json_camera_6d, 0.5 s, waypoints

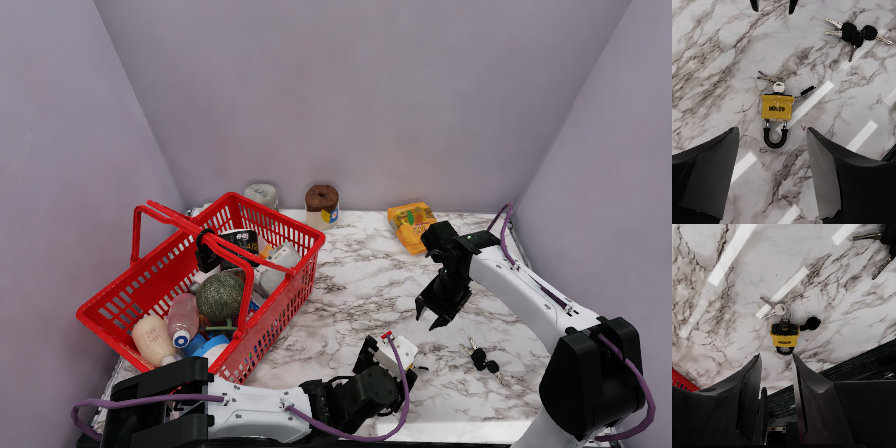R 213 217 758, 2 63 78, 71 54 -45, 30. L 120 306 709, 61 -22 76, 74 50 -45, 63. Camera 826, 1 -70 -72
{"right": {"position": [0.213, 0.217, 0.758], "rotation": [0.705, -0.563, 0.431, 0.709, 0.541, -0.454], "gripper": 0.030}, "left": {"position": [0.120, 0.306, 0.709], "rotation": [0.274, -0.839, -0.471, 0.740, 0.497, -0.453], "gripper": 0.063}}

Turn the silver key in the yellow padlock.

{"done": true}
